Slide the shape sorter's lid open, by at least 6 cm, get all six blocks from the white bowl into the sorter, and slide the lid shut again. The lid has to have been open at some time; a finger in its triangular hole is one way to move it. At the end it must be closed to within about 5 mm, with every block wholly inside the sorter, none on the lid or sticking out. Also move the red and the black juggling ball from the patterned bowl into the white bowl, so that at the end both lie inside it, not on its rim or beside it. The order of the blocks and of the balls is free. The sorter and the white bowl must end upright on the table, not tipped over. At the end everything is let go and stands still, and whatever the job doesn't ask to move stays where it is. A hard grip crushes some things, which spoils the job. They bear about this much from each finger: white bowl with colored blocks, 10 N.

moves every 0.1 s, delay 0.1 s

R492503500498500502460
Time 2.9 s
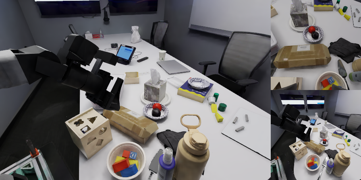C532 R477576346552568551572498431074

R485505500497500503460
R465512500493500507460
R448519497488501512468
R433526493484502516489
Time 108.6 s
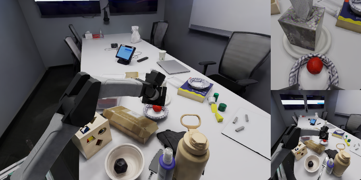C532 R524618400530563572594495465067

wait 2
R503509505500502500500
R505519511500503501500
R509535522500505502500
R510550529499507503500
R509551528498507503500
R508546524498506503500
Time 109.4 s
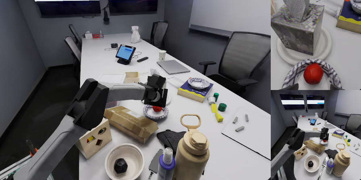C532 R527627408531561572593496463067

R507530516498505502500
R508517509499504501500
R505508501498504501500
R502506497498503502500
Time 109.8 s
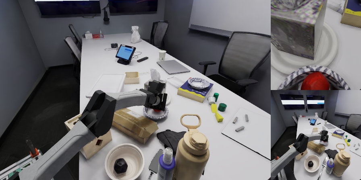C532 R530637415533560573592496462067

R499508495497503502500
R498510494496503503500
R498511494496503503500
R498511494496503503500
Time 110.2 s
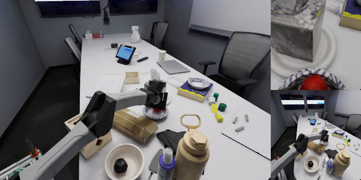C532 R530636415533560572592496461067

R498510495497502503500
R498508496498502502500
R499504498
hold
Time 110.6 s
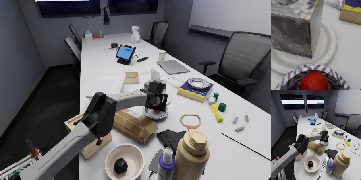C532 R530639414534563570591497459067

hold
hold
hold
R499498501
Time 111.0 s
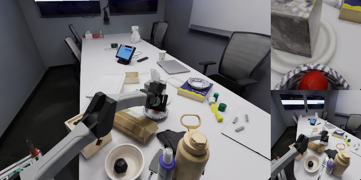C532 R530640414534564569591497459067

R500496502
R501493503
R501493502
R501493502
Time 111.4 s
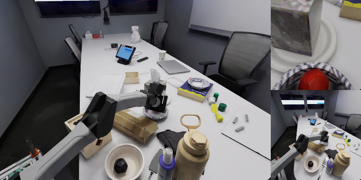C532 R530641413533564569591497459067

R501493502
R501494501501499499473
R501494501500499499473
R501494501500499499485
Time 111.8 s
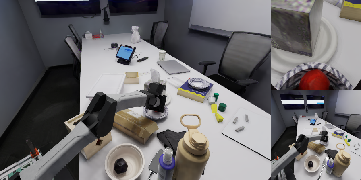C532 R529640414533564570591497459044

R501494500
R501495500
R501495500
R500484499500500500506
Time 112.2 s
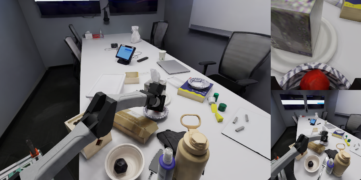C532 R529640414533564569591497459044

R500474498
R497454492
R496434486
R492420475503500497500
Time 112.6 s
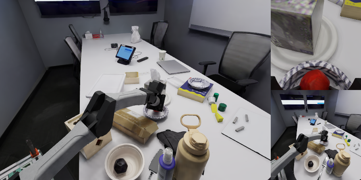C532 R527635411531567567591498459044

R490416466504499496500
R484437451500507496500
R485459441498515496500
R482486432494521497500
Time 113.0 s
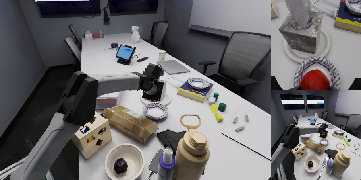C532 R520610398536566566590495456044

R483500430493525496500
R485504429493527495500
R486501428494529494500
R488496429495529493500
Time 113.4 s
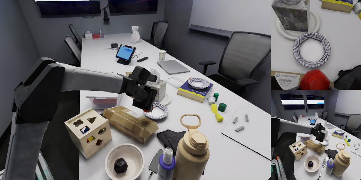C532 R510612377546573551581490442044

R489493429496529492500
R488496428497526492500
R486501426498522493500
R485505429498518494500
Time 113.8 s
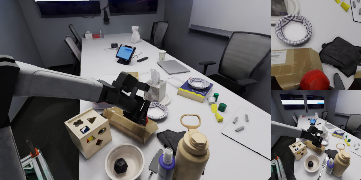C532 R501611351560573531563480425044

R485506433498516495500
R488505447499513495500
R491504458500511496500
R496503473501508497500
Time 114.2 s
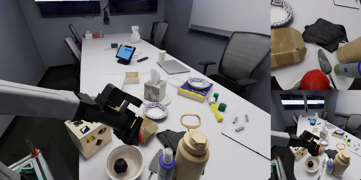C532 R495612331566573521553476418044

R499503482501506497500
R501504490501505498500
R502504494501504498500
R503504495501503498500
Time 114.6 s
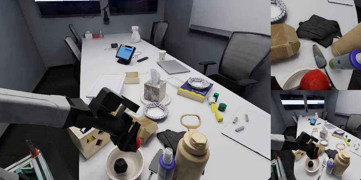C532 R494612328567572519550475417044

R503504496501503499500
R502504496501503499500
R502504496501503499500
R502504496501503499500
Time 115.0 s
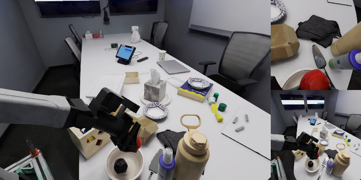C532 R494612327568571519549475416044

R502503497
R502500499
hold
hold
